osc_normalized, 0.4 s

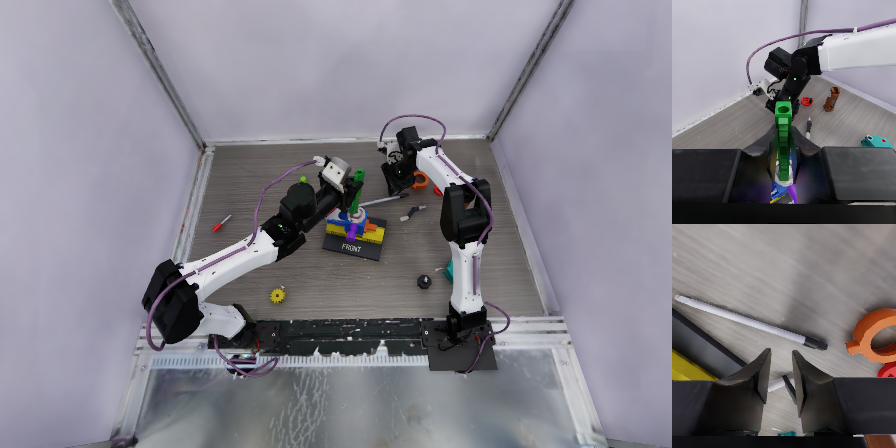R 463 -165 57, 26 29 -92, 51 -85 -12, 27. L 319 -24 308, 72 -70 1, -70 -72 0, 16. Camera -164 11 956, 49 2 -87, -1 -100 -3

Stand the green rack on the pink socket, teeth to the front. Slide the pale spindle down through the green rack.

[0.008, -0.062, 0.018, -0.016, 0.083, -0.688, 0.36, 0.000, 0.000, 0.000, 0.000, 0.000, 0.000, 1.00]
